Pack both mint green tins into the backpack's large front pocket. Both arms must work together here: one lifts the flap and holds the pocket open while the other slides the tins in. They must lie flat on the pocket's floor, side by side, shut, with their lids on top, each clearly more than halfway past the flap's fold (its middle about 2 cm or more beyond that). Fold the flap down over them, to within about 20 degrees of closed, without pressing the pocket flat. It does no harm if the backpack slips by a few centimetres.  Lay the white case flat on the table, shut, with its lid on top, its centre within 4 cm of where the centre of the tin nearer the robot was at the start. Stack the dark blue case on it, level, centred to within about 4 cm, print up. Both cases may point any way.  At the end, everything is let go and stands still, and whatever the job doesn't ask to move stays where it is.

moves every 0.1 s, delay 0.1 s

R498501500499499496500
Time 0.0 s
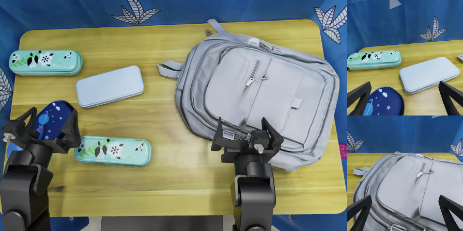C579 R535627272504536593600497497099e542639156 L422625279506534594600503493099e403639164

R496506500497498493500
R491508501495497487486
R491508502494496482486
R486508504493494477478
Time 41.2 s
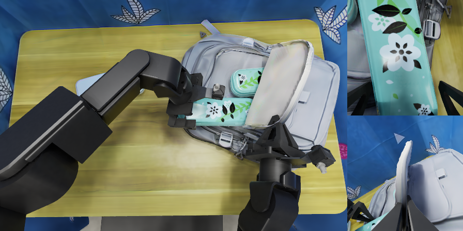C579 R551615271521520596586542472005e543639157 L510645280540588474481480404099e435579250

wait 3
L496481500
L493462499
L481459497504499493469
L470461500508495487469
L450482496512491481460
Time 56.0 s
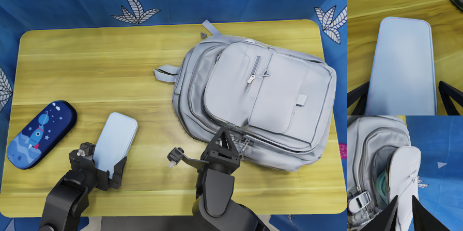C579 R524625266525541588516409538019e574623178 L448657252527575560594491468099e410639151

L500503499
hold
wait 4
L500492500
L500485500
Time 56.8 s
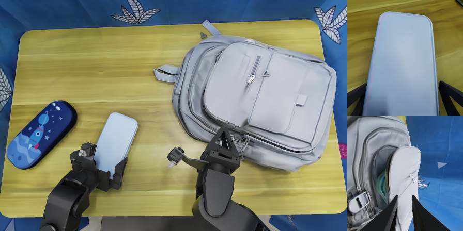C579 R524625266525541588516409538019e574623178 L447658251527577558595491469099e410639151

L500465503
L500447505504500499500
L502450510507500498500
L503465510507500498500e494501513
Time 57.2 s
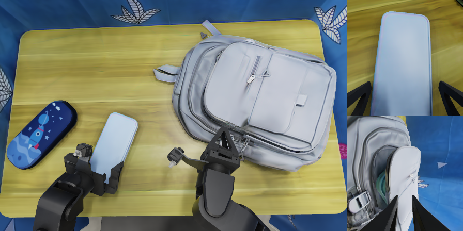C579 R524625266525541588516409538019e574623178 L447650250526579555595491469099e410639153

L502483504503500499460e491500508
L502485503504502500460
L498485505504500500467
L499486504504500499487
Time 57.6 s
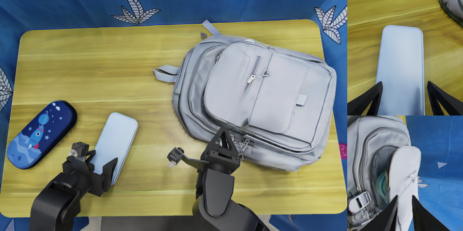C579 R524625266525541588516409538019e574623178 L448646251527578556595490469059e409640155

L499488504503500500500
L499488504503500500500
L499488505504500500500
L500488505504500500500
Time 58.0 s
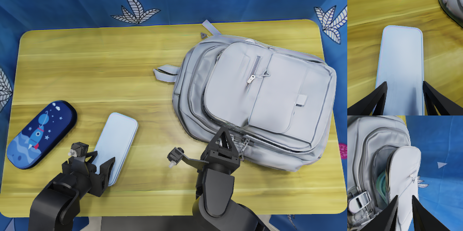C579 R524625266525541588516409538019e574623178 L448645251527578557595490469052e409640156

L499492503
L500496502
L499498501
hold
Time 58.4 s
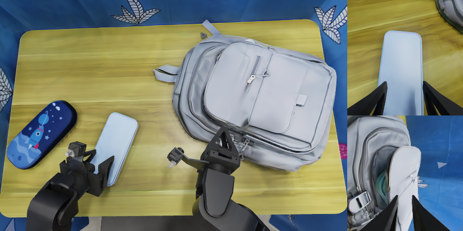C579 R524625266525541588516409538019e574623178 L448643252527577558595490469052e409640156

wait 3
L498499501501500501500e499500500
L490498504504499504500e498499497
L480496508508497508500e496499494
L468496509512496512500e495498489
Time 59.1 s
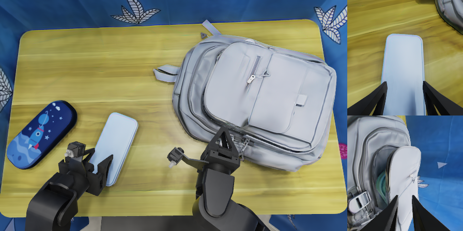C579 R524625266525541588516409538019e574623178 L447642253524574562595495468052e409639156

L458494509514496515500e493497484
L451495505514495519500e493496479
L450493503515497522500e492495478
L451491499514500524500e491494476
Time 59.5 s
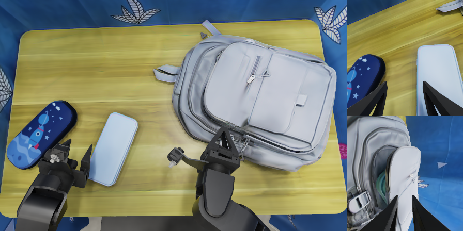C579 R524625266525541588516409538019e574623178 L432637259506560580593525474052e406638152

L450492495513501527500e491493475
L452493492510504528500e491492474
L457498488506506528500e491492474
L456501485503507528500e490491474
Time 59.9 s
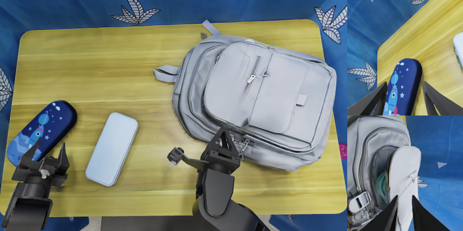C579 R524625266525541588516409538019e574623178 L413632260492538592569568477052e401636143

L461507480498509527500e491490474
L460511477495508525500e492489475
L463513474493508522500e492489476
L462516472490506520500e492489477
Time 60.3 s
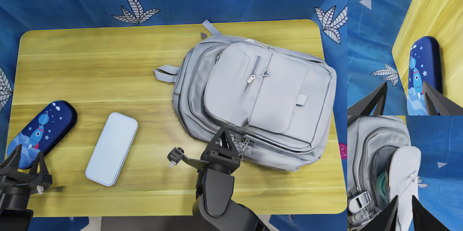C579 R524625266525541588516409538019e574623178 L401634255493537593539586468052e398633136

L464517470488505517500e493489479
L466514471488504514500e495490482
L469512472489502511500e496491484
L472510476491501509500e496492486
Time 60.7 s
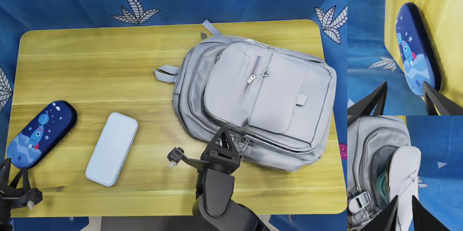C579 R524625266525541588516409538019e574623178 L389640245492548587515587453052e395629130

L479508480492500506500e497494489
L485506486495499504500e499496492
L492502492e500497494
L495503493
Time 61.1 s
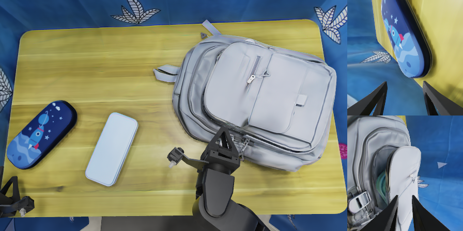C579 R524625266525541588516409538019e574623178 L383642240490554584507584446052e394628127

L495502494
L495502495
L495502495
L495502495
L497502496
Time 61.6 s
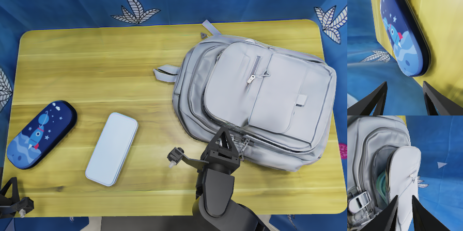C579 R524625266525541588516409538019e574623178 L382643240490554583507584446052e394627127

L498501498
hold
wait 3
L501511504500499500500
L502523508500498500500
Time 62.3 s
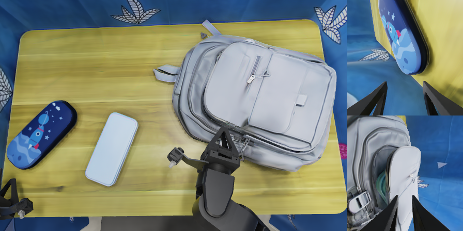C579 R524625266525541588516409538019e574623178 L381642240488553584506585448052e394628127

L504534511498498498500
L507540514496499496500
L506528518498500497500
L505520519
